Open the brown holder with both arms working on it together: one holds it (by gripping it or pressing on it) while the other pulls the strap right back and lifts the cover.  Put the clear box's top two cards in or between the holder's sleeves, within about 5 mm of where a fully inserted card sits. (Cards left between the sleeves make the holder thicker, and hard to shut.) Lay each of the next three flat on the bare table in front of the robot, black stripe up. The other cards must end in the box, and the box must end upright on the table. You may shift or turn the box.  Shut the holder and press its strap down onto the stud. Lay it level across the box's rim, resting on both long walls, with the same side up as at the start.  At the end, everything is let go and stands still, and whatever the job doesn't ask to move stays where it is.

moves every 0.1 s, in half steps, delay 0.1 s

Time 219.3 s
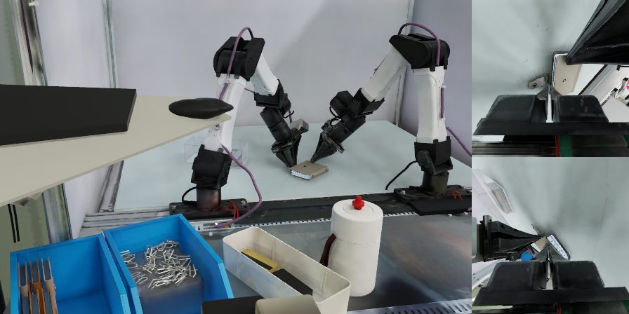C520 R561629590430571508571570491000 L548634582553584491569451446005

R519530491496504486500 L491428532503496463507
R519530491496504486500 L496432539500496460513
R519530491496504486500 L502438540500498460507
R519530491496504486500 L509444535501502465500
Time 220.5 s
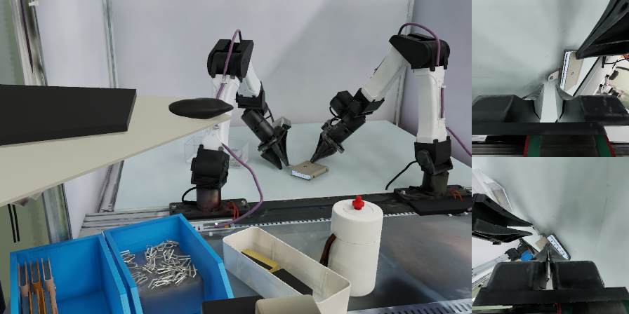C520 R561629590430571508571570491000 L541632588566574488562437454022

R519530491496502486500 L522478525512502486500
R519530491496502486500 L520478525512502488500
R519530491496504486500 L518480526512502488500
R519530491496504486500 L518480526513502490500
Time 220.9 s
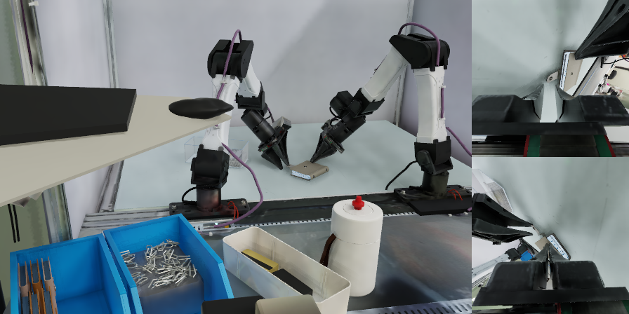C520 R561629590430571508571570491000 L542632588567573488561436454022

R519530491496504486500 L518480526513502490500
R519530491496504486500 L518480524513502490500
R519530491496502486500 L513480522511502492500
R519530491496504486500 L511480517507500493500
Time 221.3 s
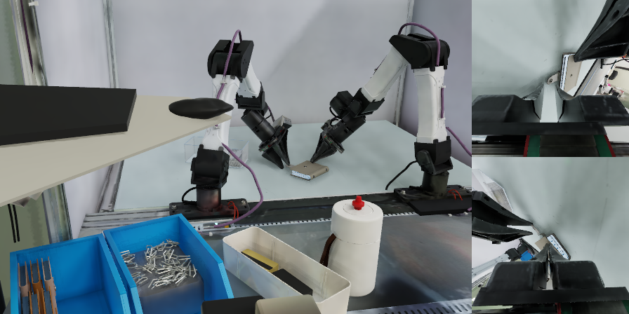C520 R561629590430571508571570491000 L543632590569572490560436452022

R519530491496504486500 L507484507503500495500
R519530491496504486500 L504488499
R519530491496504486500 L503490493
R519530491496504486500 L501492496
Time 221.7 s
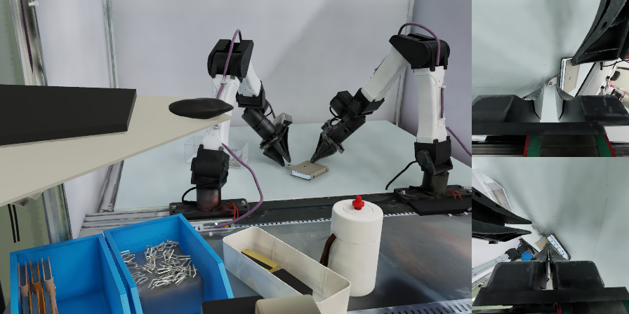C520 R561629590430571508571570491000 L544631592570571492559436450022

R519530491496504486500 L499492496
R519530491496504486500 L499494496
R519530491496504486500 L499494496
R519530491496504486500 L499494496
R519530491496504486500 L497494496
R519530491496504486500 L497494496
R519530491496504486500 L500494498
